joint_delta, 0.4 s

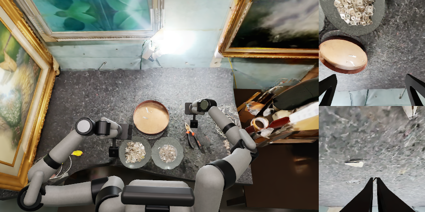R joints -43 39 -49 -83 -84 -45 -40, 539 -173 57, 38 1 -92, -1 100 0, 5. L joints 52 99 98 -141 14 -51 -86, 299 196 248, 28 1 -96, -1 100 0, 89. Camera -48 -11 1160, 48 3 -88, 5 -100 0

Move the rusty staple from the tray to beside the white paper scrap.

R519503503515451517545495
